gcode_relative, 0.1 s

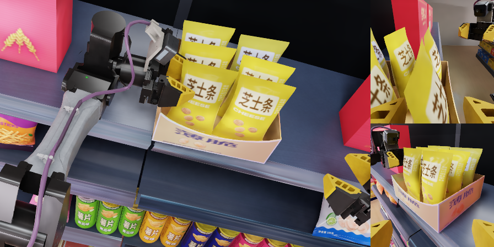R 280 -212 428, 65 76 -1, 76 -65 -1, 69. L 401 85 422, 4 -100 0, -100 -4 2, 48. Camera -174 155 984, 64 -10 -76, 13 -96 24

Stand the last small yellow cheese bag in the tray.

T1 G91 G1 X0.0 Y0.0 Z0.0 A0.0 B0.0 C0.0 S69.2
T2 G91 G1 X-0.2 Y0.9 Z0.4 A0.0 B-0.2 C0.1 S48.3
